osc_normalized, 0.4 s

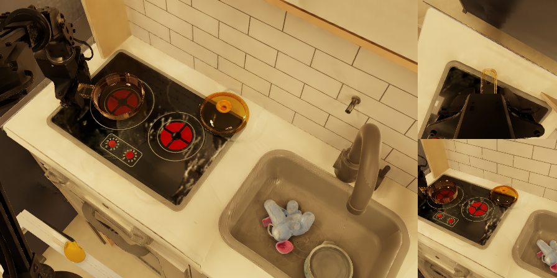R 279 228 25, 2 2 -100, 91 41 2, 35. Camera 41 -176 601, 41 26 -87, 53 -85 0

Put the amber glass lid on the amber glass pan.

[0.027, -0.006, 0.070, 0.002, -0.003, -0.010, -0.94]
